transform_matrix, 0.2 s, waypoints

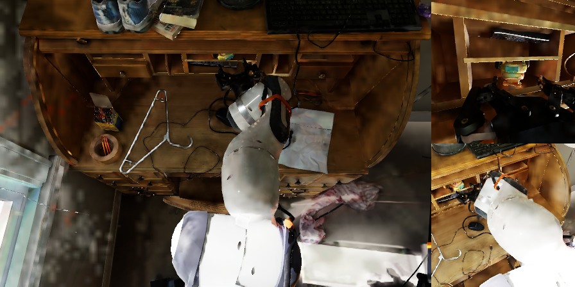R 821 -278 454, 98 10 -17, -10 99 3, 86. Camera 255 -106 1222, 34 -7 -94, -20 -98 0
matrix: -0.173 -0.100 0.980 0.821 0.010 0.995 0.103 -0.278 -0.985 0.028 -0.171 0.454; gripper: 0.086

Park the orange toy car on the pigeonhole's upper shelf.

matrix: -0.173 -0.087 0.981 0.749 0.011 0.996 0.091 -0.279 -0.985 0.027 -0.171 0.464
